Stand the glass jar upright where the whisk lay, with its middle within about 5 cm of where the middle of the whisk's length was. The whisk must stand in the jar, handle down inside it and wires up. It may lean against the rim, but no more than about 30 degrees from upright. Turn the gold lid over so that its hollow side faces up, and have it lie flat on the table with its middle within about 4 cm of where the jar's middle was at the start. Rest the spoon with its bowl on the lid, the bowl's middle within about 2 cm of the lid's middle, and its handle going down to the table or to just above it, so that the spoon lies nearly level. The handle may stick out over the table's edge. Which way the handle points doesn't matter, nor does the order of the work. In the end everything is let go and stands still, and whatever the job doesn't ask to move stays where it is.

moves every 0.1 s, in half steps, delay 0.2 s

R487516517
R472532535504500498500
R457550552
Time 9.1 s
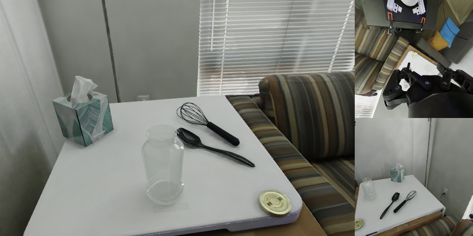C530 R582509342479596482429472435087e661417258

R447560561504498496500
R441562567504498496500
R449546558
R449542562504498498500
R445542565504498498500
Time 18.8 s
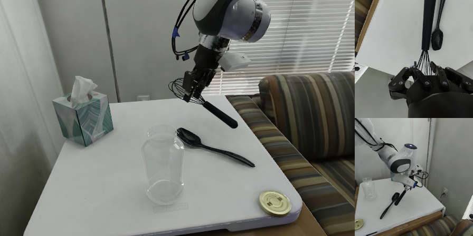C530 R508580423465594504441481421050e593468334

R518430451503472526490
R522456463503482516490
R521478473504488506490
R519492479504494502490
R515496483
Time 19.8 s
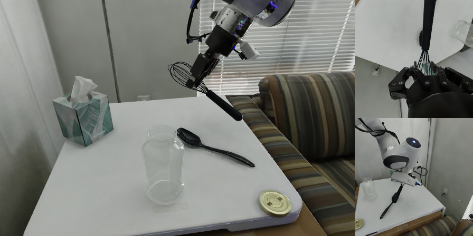C530 R508567415447585497461472412050e605455335

R504500500
hold
R498504502
R498504502
R498502504
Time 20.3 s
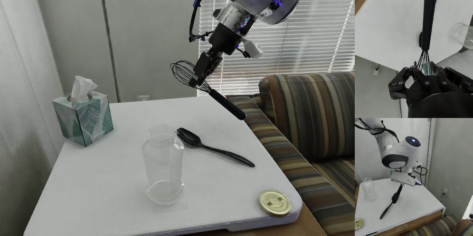C530 R510566414447585497461473412050e606453334

R498502504
R498502504
R498502504
R496502504
R496502502
R496502502
R491484488500494508490
R485466471501486516490
R477440447501478526490
R478416427500472534490
R484402413500468538490
R489394403500464540490
R491392397500462540490
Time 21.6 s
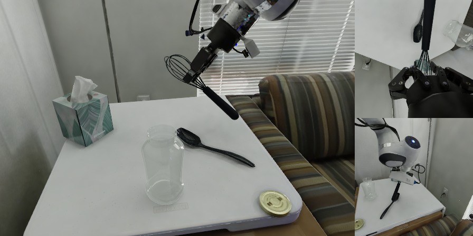C530 R504559409437577492474470408050e610451335

R491394395500462540490
R489398395502462542490
R489400395502462542490
R489404395502462542490
R489408399502462542490
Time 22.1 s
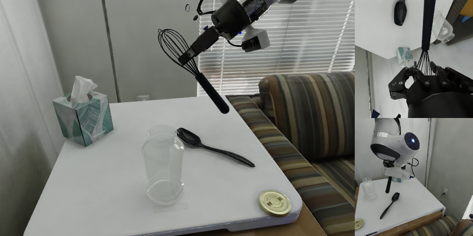C530 R499541393421557478503468405050e620444334

R487412401502462542490
R487416403502462542490
R485422403502462544490
R483426407502464546490
R480436409500464546490
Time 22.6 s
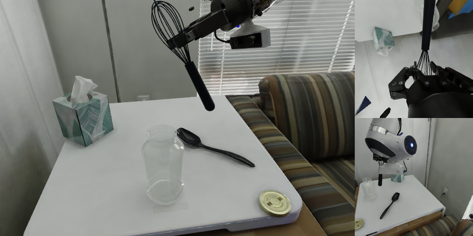C530 R495526376416537459533474409050e626443334

R482444417500466546490
R487456439498474536490
R488462451498478534490
R490464461498478532490
R492464466499480530490
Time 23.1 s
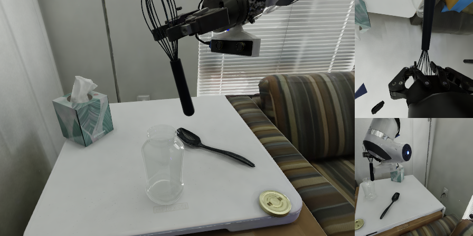C530 R491519359420519443555486418050e628446337

R491468472497482526490
R495472480499486520490
R495476484499486518490
R495478484499486516490
R495480482501484516490
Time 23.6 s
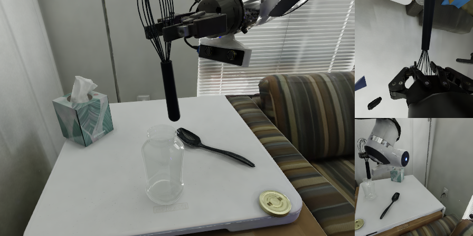C530 R490517353423508437563493422050e628450340

R495482482501484516490
R495482482501486516490
R495482486501488514490
R498482490502490510490
R500482496500490508490
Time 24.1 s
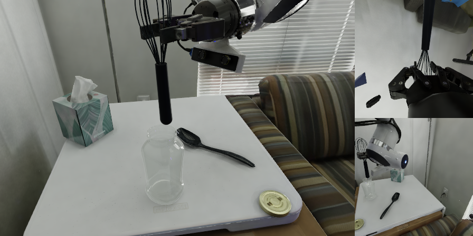C530 R488517350426503433567497426050e627453342

R502480498500492506490
R504480500502492506490
R504480498502492506490
R502484500500494504490
R502490500
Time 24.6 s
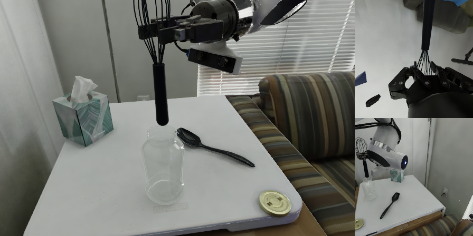C530 R488516349427502431569499427050e626455343

R502494500
hold
hold
hold
hold
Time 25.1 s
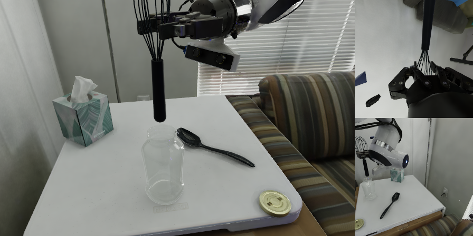C530 R488514348429500430570501429050e626456343

hold
hold
hold
hold
hold
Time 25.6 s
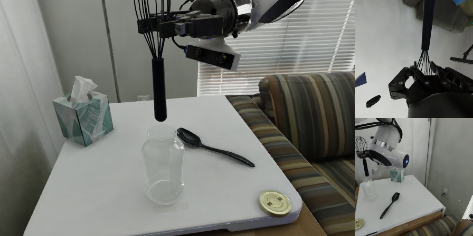C530 R488514349429500430570500429050e627456344

R502514496502500500490
R500526494504500502490
R500544494
R500560494
R498580498
R496594498506502502490
R492606500506502502490
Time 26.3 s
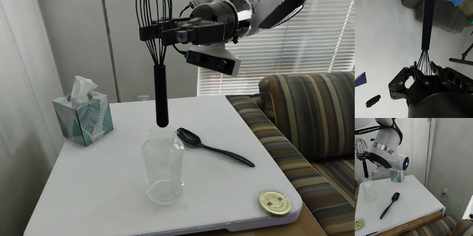C530 R489518348429500429571499429050e627458345

R488610501506502502490
R484594505506502504490
R482594507508504504490
R482598509508504504490
R482592509508502502490
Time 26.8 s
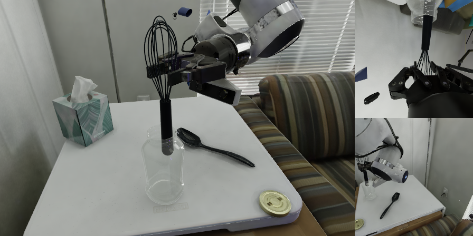C530 R491534347430499429571498430050e625467348

R484588507508502502490
R484580507508502502490
R484570507508502502490
R486558507508502502490
R486550507508502502490
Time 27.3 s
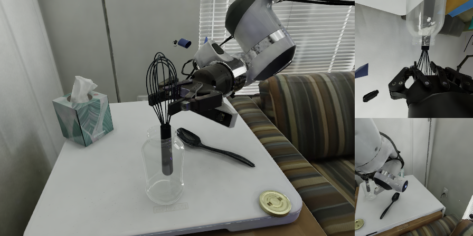C530 R490548347429499429571498429050e622476350

R488544505508502502490
R488542503510502502490
R488540503510500502490
R490540504510500502490
R490532504508500502490
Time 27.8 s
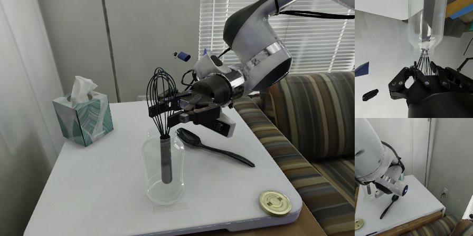C530 R490554347429498430570498429050e620480351

R490530502508500502490
R490528502508500502490
R492526500508500502490
R492524500508500502490
R492522500508500502490
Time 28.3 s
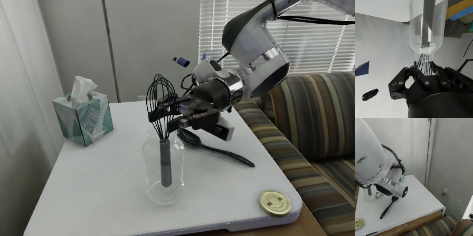C530 R489557348429499430570499429050e620483351

R492520500508500502490
R492520500508500502538
R494518500508500500538
R494516500506500500538
R494510502504500500530
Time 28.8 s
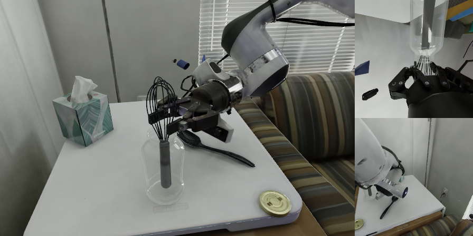C530 R489558348429499430570500429053e619483351

R496506502502502500522
R498502502500502500513
hold
hold
hold
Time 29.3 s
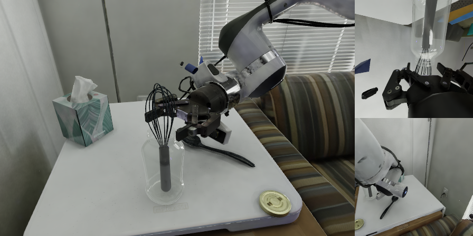C530 R488560347429501429571502429087e617484351

hold
hold
hold
hold
hold
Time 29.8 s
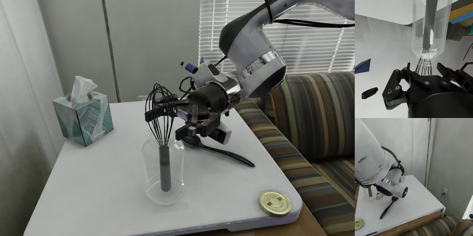C530 R488560348429500430570501429087e617484351

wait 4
R502508498504500496500
R500516498508500490500
R500524498511500487500
R502528496513498483500
R504526494515496481500
R506524492515496481500
R508516492513496483500
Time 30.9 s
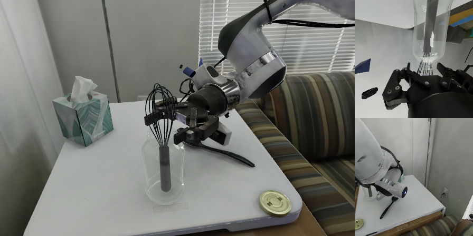C530 R487563348427505431569501427087e616483350

R510512492509494484500
R510510494507494486500
R510508496505496488500
R510508496505496488500
R510506494503496488500
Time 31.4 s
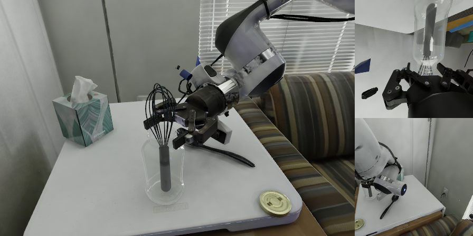C530 R487566348428512432569502427087e615480349

R510506494502496490500
R508504494502496490500
R506502494502496492500
R504500496502496494500
R502500498500498496460
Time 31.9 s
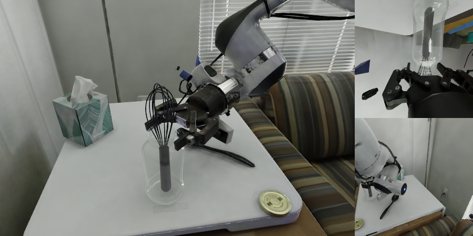C530 R488567348429515432569501428087e615479349

R500502498500500498460
R500502500500500500460
R500504500500500500460
R500502500500500502460
R500502502500500502460
